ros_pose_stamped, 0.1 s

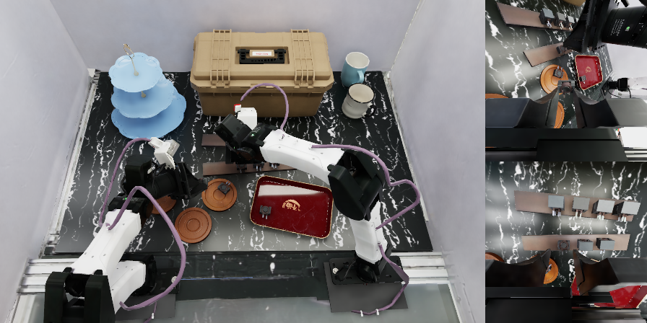R 342 24 79, 57 5 -82, 2 -100 -4, 50. L 237 151 115, 53 -72 -44, -40 -67 63, 31. Camera -164 50 946, 49 -3 -87, -5 -100 0
right_pose: {position: {x: 0.3422, y: 0.0243, z: 0.0793}, orientation: {x: -0.954, y: -0.003, z: -0.299, w: 0.023}}
right_gripper: {position: 0.0497}
left_pose: {position: {x: 0.2371, y: 0.1509, z: 0.1147}, orientation: {x: 0.846, y: -0.070, z: 0.347, w: 0.399}}
left_gripper: {position: 0.0309}

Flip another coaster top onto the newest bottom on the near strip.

right_pose: {position: {x: 0.3341, y: 0.0229, z: 0.1053}, orientation: {x: -0.946, y: 0.021, z: -0.292, w: 0.141}}
right_gripper: {position: 0.0588}
left_pose: {position: {x: 0.2397, y: 0.1289, z: 0.1326}, orientation: {x: 0.806, y: 0.000, z: 0.323, w: 0.497}}
left_gripper: {position: 0.0201}
